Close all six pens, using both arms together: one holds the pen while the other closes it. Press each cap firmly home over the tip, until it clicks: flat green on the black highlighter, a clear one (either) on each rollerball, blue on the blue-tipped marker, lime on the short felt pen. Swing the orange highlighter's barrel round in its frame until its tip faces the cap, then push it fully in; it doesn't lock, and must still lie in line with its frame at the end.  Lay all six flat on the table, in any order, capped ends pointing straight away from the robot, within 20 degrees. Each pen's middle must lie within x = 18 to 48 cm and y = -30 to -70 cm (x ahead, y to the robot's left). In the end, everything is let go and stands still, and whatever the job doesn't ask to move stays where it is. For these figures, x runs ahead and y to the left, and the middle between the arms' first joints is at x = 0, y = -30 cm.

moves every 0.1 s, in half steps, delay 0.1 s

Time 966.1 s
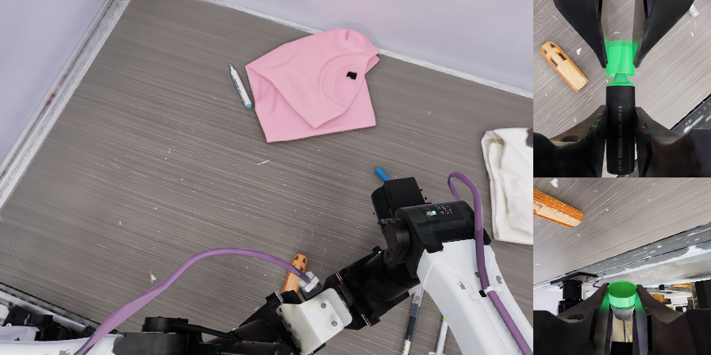C570 R518664254465590473549493413025 L508658249566569530550489414025

R442454451467498527490 L569440520502494463490
R435450449467498531490 L577428525503494456490
R435450449467498531490 L577428525503494456490
R437450450467498531490 L577430525503494456490
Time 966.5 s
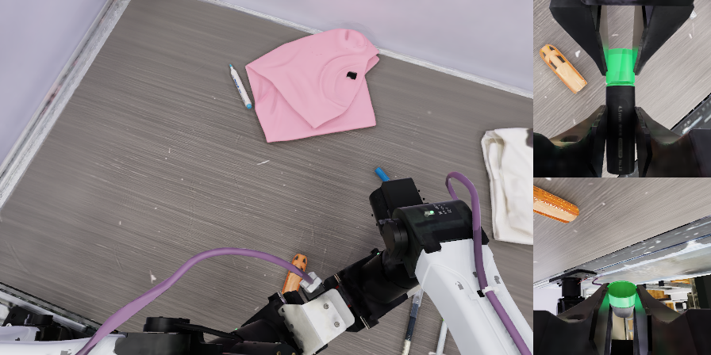C570 R517663253464589471549491413025 L509658249566569530550489414025

R438450452468498531490 L577430525503492456490
R441452455468500531490 L575430526504492458490
R441450455468500531490 L575430526504492458490
R441450455470498530490 L575428526504492458490
R439452456470498530490 L575430526504492458490
R441452455470498530490 L575430526504492458490
R441450455470498530490 L575430526504492458490
R441452455470498530490 L575430526504492458490
R441452455470498530490 L575430526504492458490
R441452455470498530490 L575430526504492458490
R441452455470498530490 L575430526504492458490
R445454458470498530490 L570430524504492458490
R450456461470498530490 L564428519504492458490
R455458463470498530490 L559430517504492458490
R455458465470500530490 L559430515504492458490
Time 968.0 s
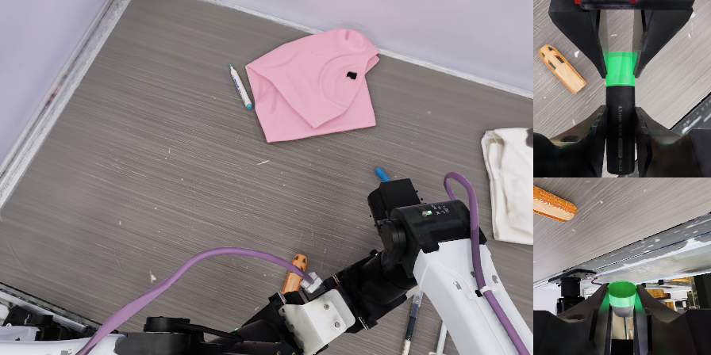C570 R517663253464588470549490413025 L509658249566569529549489414025

R455458463470500530490 L559430517504492458490
R455458463470500530490 L559430517504492458490
R455458463473500531490 L559430517504492458490
R455458465473500531490 L559430517504492458490
R455458465473500531490 L559430517504492458490
R455458463473500531490 L559430517504492458490
R455458463473500531490 L559430517504492458490
R455458465473500531490 L559430517504492458490
R455458463473500531490 L559430517504492458490
R455458463473500531490 L559430517504492458490
R455458465473500531490 L557430518504492458490
R455458463472500529490 L559430517504492458490
R455458465473500531490 L559430517504492458490
R455458465473500531490 L559430517504492458490
R469468473477500523490 L545444513503494467490
R479476482483500517490 L536456511503494473490
R487482488486500514490 L526466508503496480490
R487482488486500514490 L526466508503496480490
R493486492489500510490 L522472507503496484490
R499490496490500508490 L515478505503496486490
R502492499491500505490 L512482504502496489490
R505496502493500505490 L508486504504496492490
R508498504496498501490 L504492505502496495490
R511502507497498499490 L499496504503496497490
R514504510 L495500504502496499490
R514504510499498498490 L495500504
R514504510 L495500504
R514504510 L495500504
R514504510 L495500504
R514504510 L495500504
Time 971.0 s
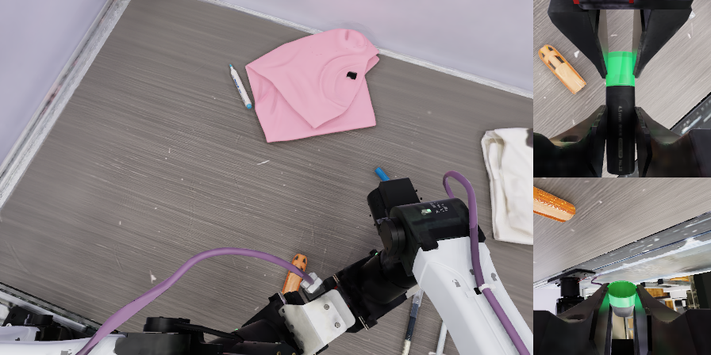C570 R517663253464588469549490413025 L509657249566569530550489414025

R513504506 L494502502
R511504502 L496502499
R511506500 L495504498
R511506500 L493504498
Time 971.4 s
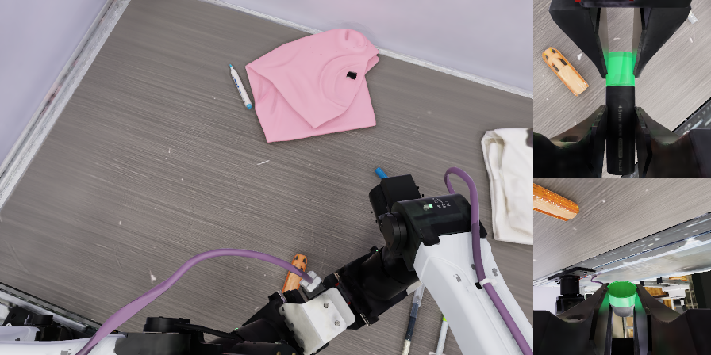C570 R517663254463588469550490414025 L510657250567568531551490414025

R509506501 L493504498
R507504502 L491504499
R507504502 L491504499
R507504502 L491504499
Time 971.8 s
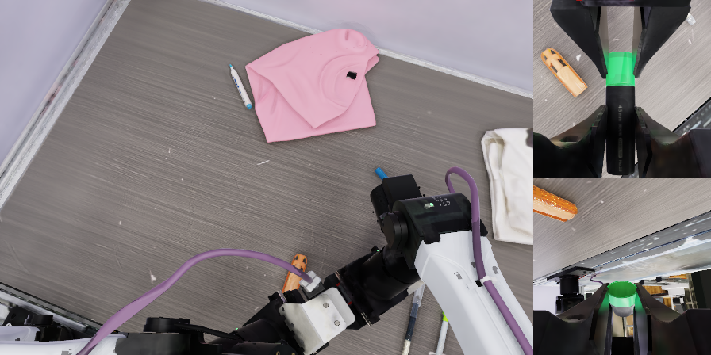C570 R518663253463587468550490414025 L510657250567567531551489415025

R503502501 L496502501501500502524
R499500498502500499490 L501498504500498500524
L501498504500498500522
R490496497 L503502503
R486494497 L494494496
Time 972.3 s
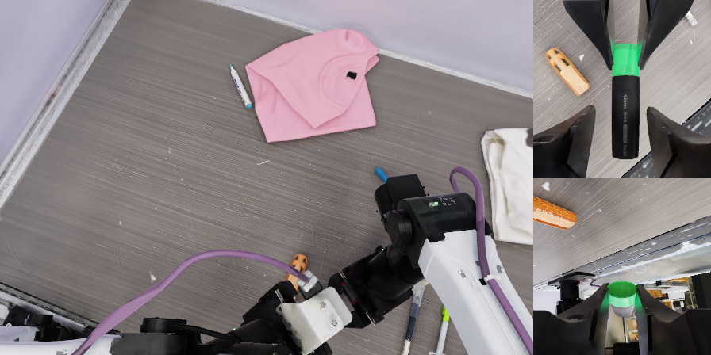C570 R520664254465588469550489414025 L509656250567567533552490415048

R483494495 L486484490
R483494495 L467466480
R483492495 L452452473
R484494497 L461466480
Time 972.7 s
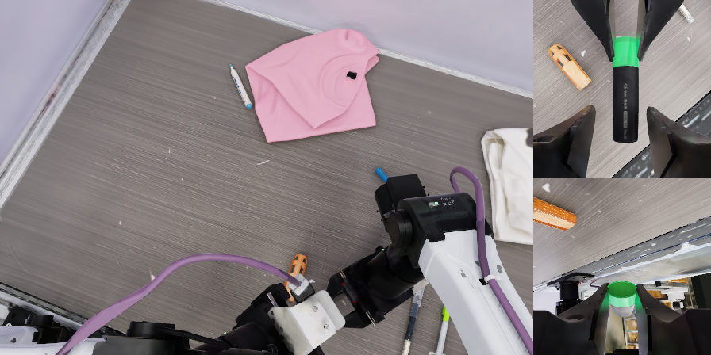C570 R520664254466589469550489414025 L506652249568566533551489415048

R501496502503492503490 L466484519496488506500
R516500509510482503490 L474502558496478508500
R529502515513476502490 L474510582495470510500
R539506520515470499490 L478508597495466508500
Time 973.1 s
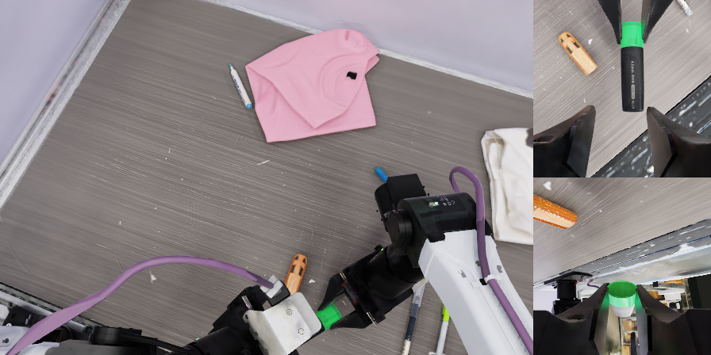C570 R520664254466589470555492417025 L499649252565567536556490418048

R549510523513468495490 L480504599496464506500
R552512521512466493490 L486504597495466504500
R543510512509474495490 L495500570496476501500
R544510510506472494490 L501502572496476501477
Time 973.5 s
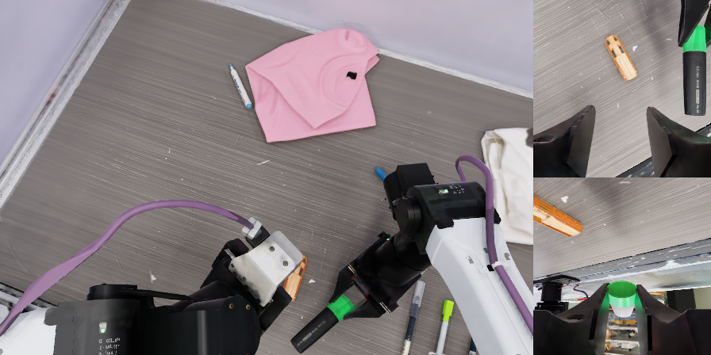C570 R525665258470591472564497423025 L495650264556569545569491428048

R546510509506472494490 L502504576494474502476
R550512516508468493490 L502506595494468502483
R542510510506474494490 L504506575494476502500
R545510512506474494490 L505508573496476501500
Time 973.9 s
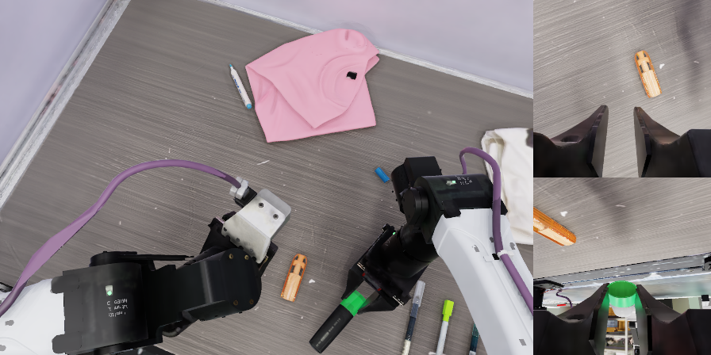C570 R530667260474593472573500431025 L492651276548571552579492439025

R545512513506472494490 L504508577496476501500
R551516518508468493490 L503508597496470501500
R543512512504474494490 L503508580496474501500
R545516513504472492490 L503510580496474501500
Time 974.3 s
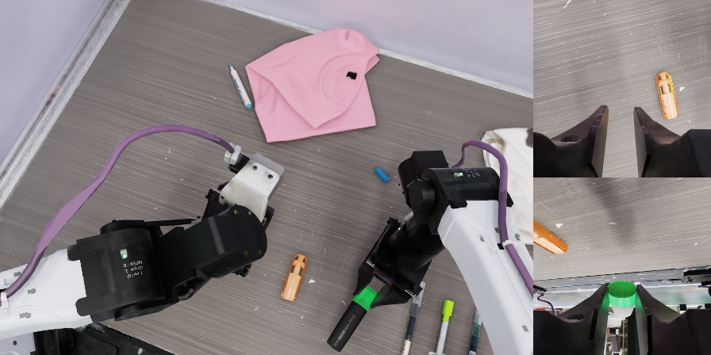C570 R535669262478594473580501440025 L490652287540572557586493449025

R548518517505470492490 L502510582496474499500
R554522519507468491490 L500510600496468499500
R546518515505474492490 L500510583496474499500
R545530518506474494490 L501512580496474501500
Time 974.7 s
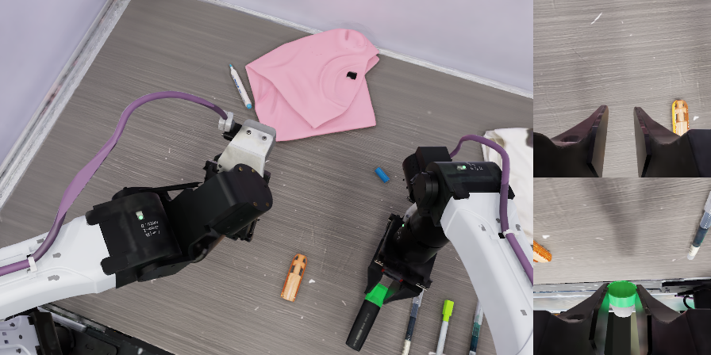C570 R541672263483595472587501451025 L489654298531573561592493462025

R544542522506474494490 L500512583496474501500
R547554525506470494490 L498516601496468501500
R542546523505478492490 L496516582498474501500
R531538516506484494490 L493518581496474501500
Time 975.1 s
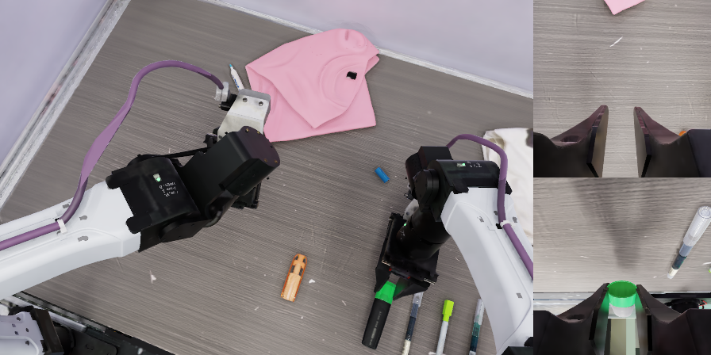C570 R545677265488595472592501461025 L488655309522574564596494474025

R521532512504490494490 L494518583496472501500
R515534507502494495490 L495516604498468501500
R513530502 L493520586498472501500
R511532496 L487526581496472501500
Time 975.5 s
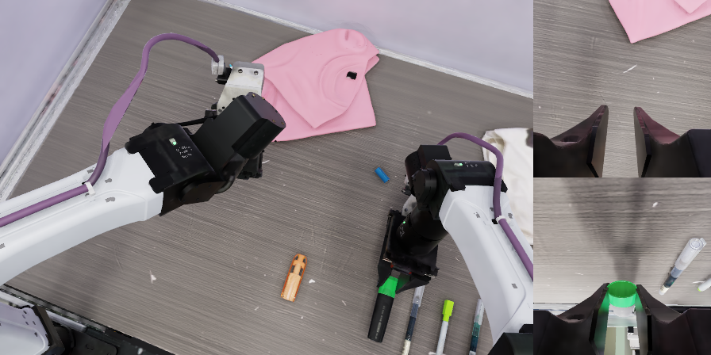C570 R547681268490596475594501466025 L487656320513574566599494486025

R511528494 L487526581494472502500
R512528493 L488524602496468501500
R511524494 L488524585496472501500
R511522494 L482530579495472504500
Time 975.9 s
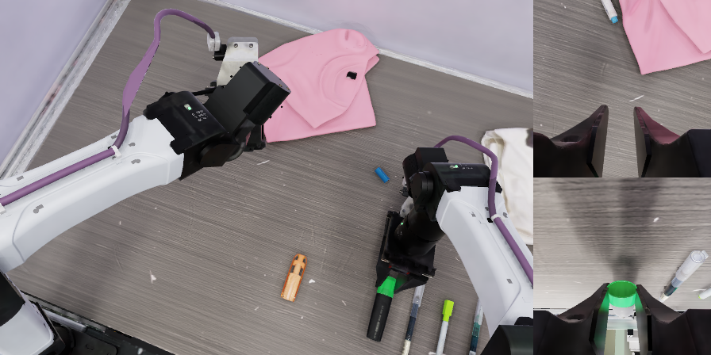C570 R547683268490596475594501466025 L486658332505575566600495499025

R512522491 L482532579495472504500
R512522491 L482532598497468503500
R512520491 L480532580497472503500
R510516492 L475540577493472505500
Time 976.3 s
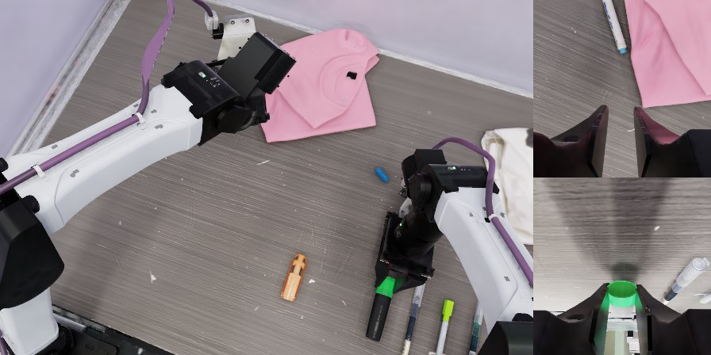C570 R547685268490596475594501466025 L485660343496575566599495512025

R512514491 L474540575493470505500
R512512491 L479538588495468504500
R510512492 L474542575495472504500
R507508495 L469550556492476507500
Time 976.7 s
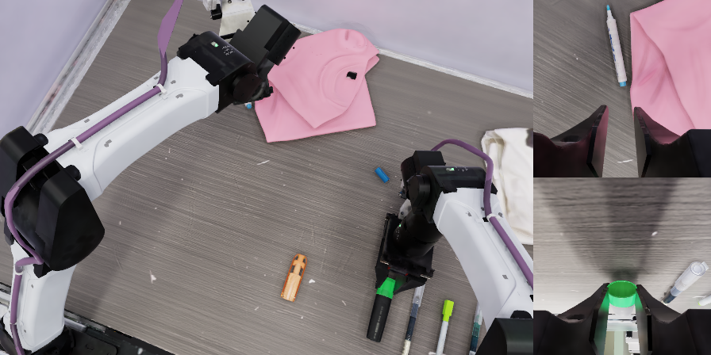C570 R548686267491596474594500466025 L485662355488575565597495524025

R503504497 L471550542492480507500
L479544542493482505500
L478544540495484504500
L474544533493484505500
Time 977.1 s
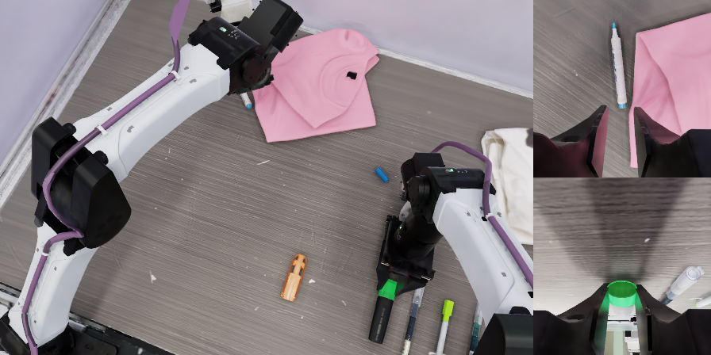C570 R549687267492596473594498467025 L484666361482575563595496531025

L474542528493486505500
L476538528495488504500
L478538527495488504500
L475538526495488504500
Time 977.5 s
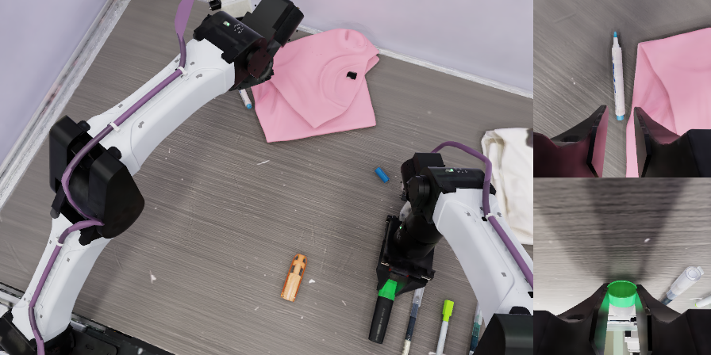C570 R549687267492596473594498467025 L483668364479576562593497535025

L478538527495490504500
L475538520495490504500
L476534515495492504500
L477530513495494504500
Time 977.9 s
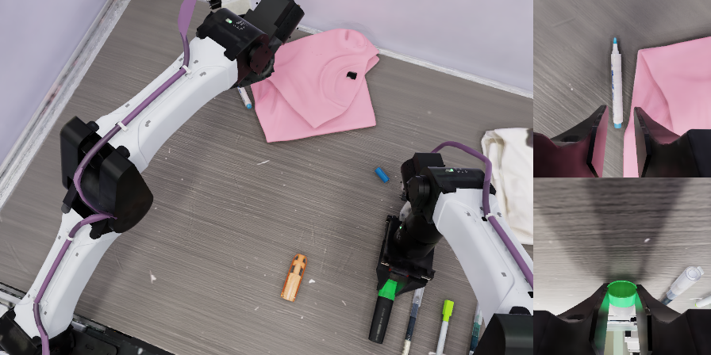C570 R549687267492596473594498467025 L483670366477576561593497538025

L479528512495494504500
L479526514497494503500
L481528513497494503500
L481526511496496501500
